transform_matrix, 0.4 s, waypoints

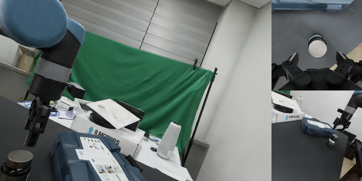R 411 -91 172, -1 0 -100, -66 -75 0, 85. Camera 70 -377 385, 98 21 -3, 20 -91 36
matrix: 0.753 -0.658 -0.007 0.411 -0.658 -0.753 0.003 -0.091 -0.007 0.002 -1.000 0.172; gripper: 0.085

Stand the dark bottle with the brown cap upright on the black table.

matrix: 0.753 -0.658 -0.003 0.412 -0.658 -0.753 0.001 -0.092 -0.003 0.001 -1.000 0.180
